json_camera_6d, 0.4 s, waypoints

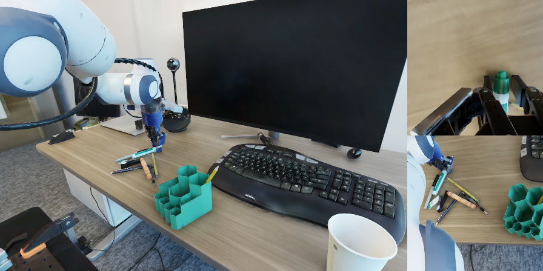R -187 49 876, 3 87 49, 60 38 -70, 31. Camera 388, -4 -92 -38
{"arm": {"position": [-0.187, 0.049, 0.876], "rotation": [0.797, -0.317, 0.513, 0.603, 0.379, -0.702], "gripper": 0.031}}

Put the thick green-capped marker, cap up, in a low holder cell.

{"arm": {"position": [-0.187, 0.049, 0.876], "rotation": [0.797, -0.317, 0.513, 0.603, 0.379, -0.702], "gripper": 0.000}}
